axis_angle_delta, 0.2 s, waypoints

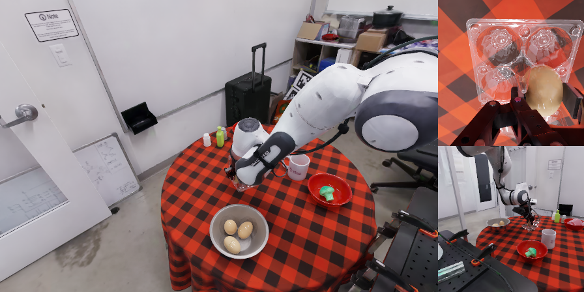R 740 17 46, 25 -11 -96, 36 93 -1, 46. Camera 282 508 760, 59 -51 -63, -69 -72 -7

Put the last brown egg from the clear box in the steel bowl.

position: 0.0 0.0 0.0; gripper: 0.6
